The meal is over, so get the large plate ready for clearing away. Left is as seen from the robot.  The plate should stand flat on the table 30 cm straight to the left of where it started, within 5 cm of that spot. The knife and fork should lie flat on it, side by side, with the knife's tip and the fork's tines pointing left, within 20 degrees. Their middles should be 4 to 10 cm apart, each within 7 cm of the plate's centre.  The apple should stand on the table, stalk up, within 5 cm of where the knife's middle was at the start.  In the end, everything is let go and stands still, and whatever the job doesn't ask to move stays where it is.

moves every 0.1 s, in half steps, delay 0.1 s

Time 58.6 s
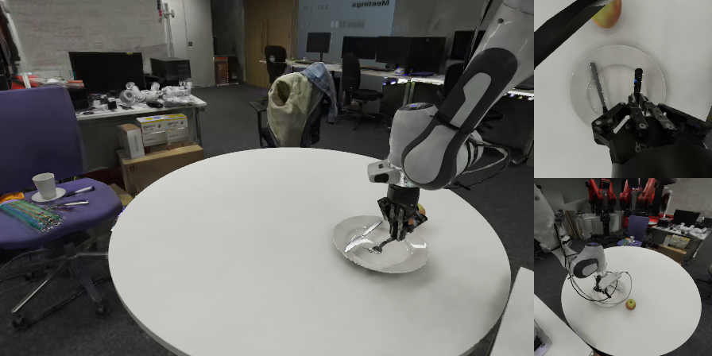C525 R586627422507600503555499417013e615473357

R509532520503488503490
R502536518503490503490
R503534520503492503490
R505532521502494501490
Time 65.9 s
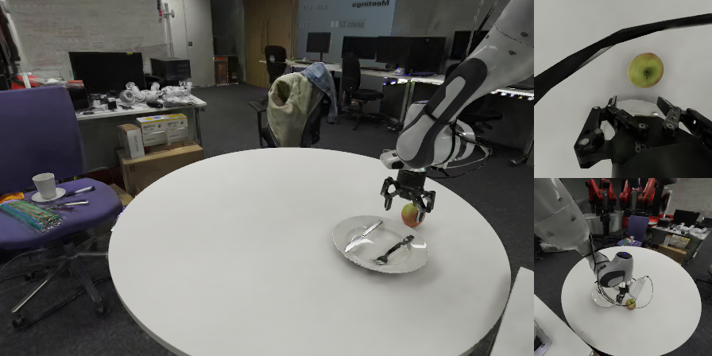C525 R601632453500600502571502430087e623484375

R500514502494500500500
R500512502
R500512502
R500512502
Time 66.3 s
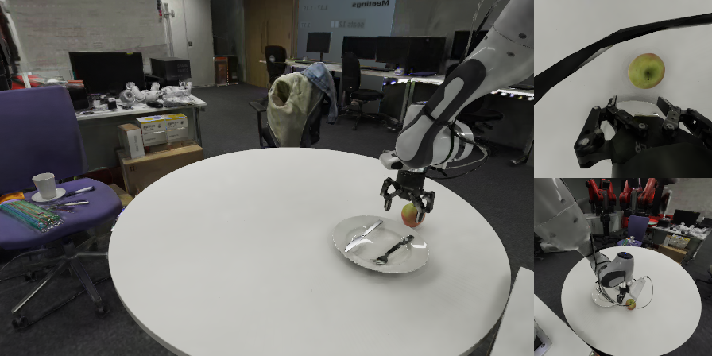C525 R601633453500600501571500430087e623485376

R500510502
R500506502
hold
hold
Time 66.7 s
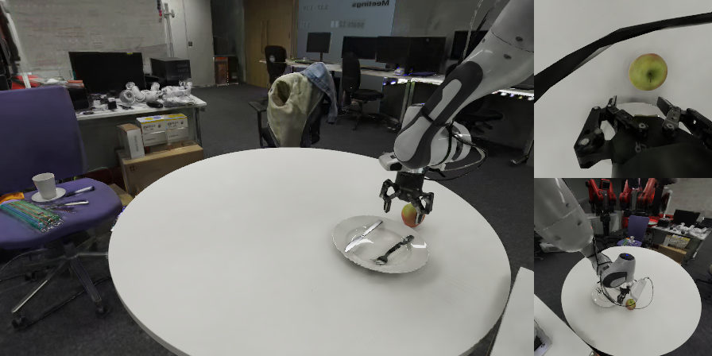C525 R601635454500600500571499430087e623486377

R500496498
R500496498
R500496498
R501496498
R501496498
R501496498
R501496498
R501496498
R501496498
R501496498
R501496498
R501498498
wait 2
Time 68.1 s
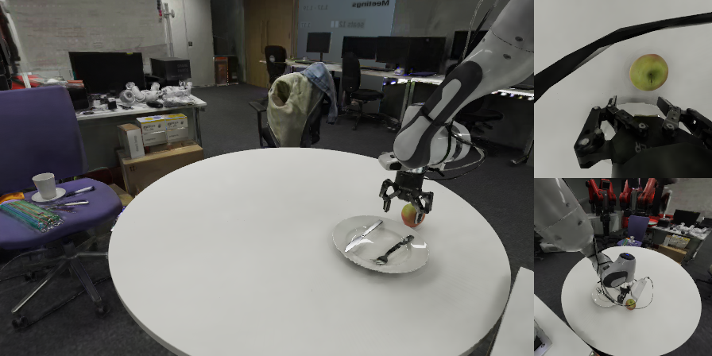C525 R601634454500600500571500430087e623486377

R501500496
R501514496
R501528496
R500536498
R499544502
R492540502
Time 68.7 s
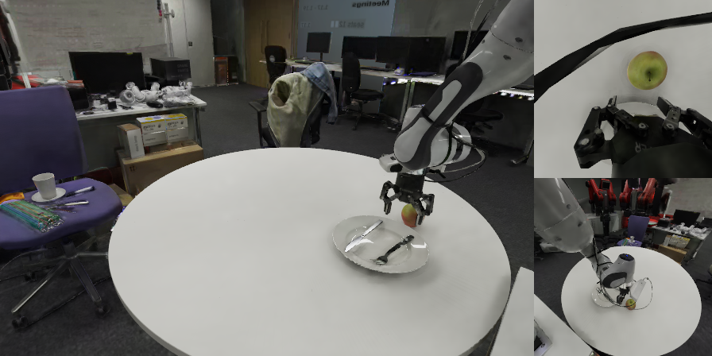C525 R601636452500600498571498430087e623486377

R485532500
R476524494
R466518486506500500500
R451516471506500500500
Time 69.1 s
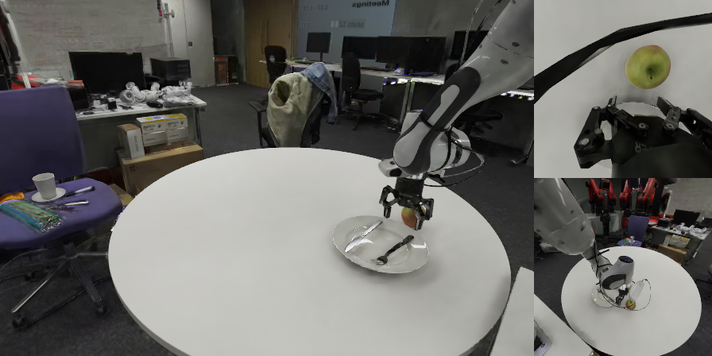C525 R600638451500600497572498430087e622487378

R441516455
R431514437
R426508428
R441504445506504499500
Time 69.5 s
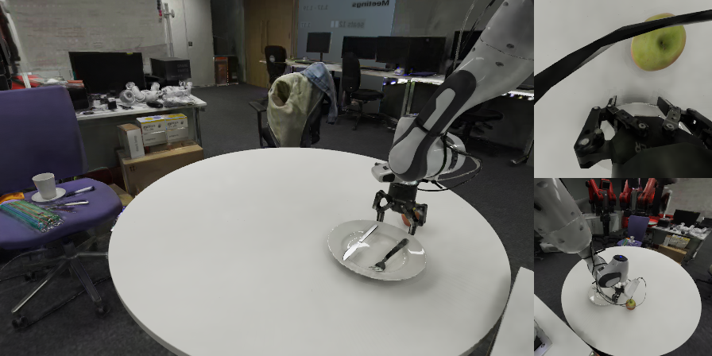C525 R593640445500600497572498431087e619487377

R443500444506504499500
R441498445506504500500
R454498458506504500500
R447498452506502500500
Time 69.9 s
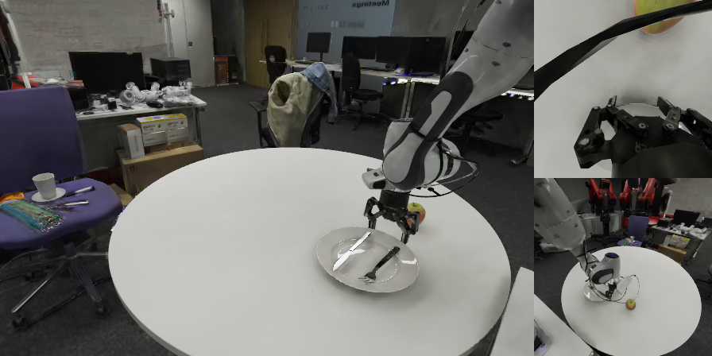C525 R584640436500600497572498431087e615485374

R439498447506502500500
R448500455506502500500
R440500449506502500500
R436500444506502500500
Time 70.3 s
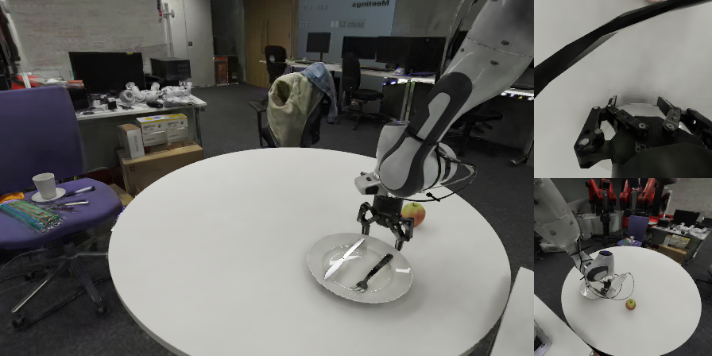C525 R577640428500600497572498431087e612484372

R448500455506502500500
R442498451506502500500
R437498446508502500500
R448498457508502500500
